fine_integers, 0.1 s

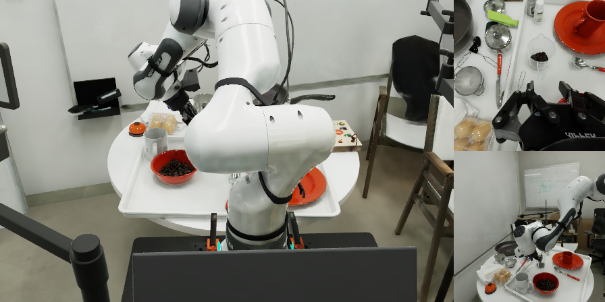R 649 120 125, 4 -56 -83, -100 -7 0, 58. Camera -620 81 833, 85 -3 -53, -4 -100 0
64881,11997,12533,19515,-18199,6038,5786

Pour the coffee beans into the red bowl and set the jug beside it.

65261,10075,10012,19615,-18200,6042,5750
